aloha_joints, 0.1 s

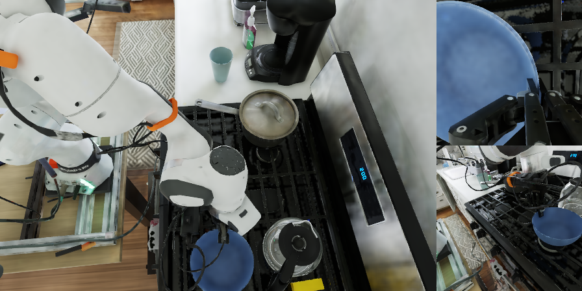R joints -26 8 -3 -141 -23 152 -4, 424 -266 86, -2 -21 -98, 10 97 -21, 5. Camera 395 -406 905, 5 45 -89, 100 -9 0
[-0.460, 0.142, -0.057, -2.454, -0.399, 2.648, -0.062, 0.05]

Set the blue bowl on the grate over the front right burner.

[-0.460, 0.135, -0.052, -2.458, -0.406, 2.645, -0.058, 0.00]
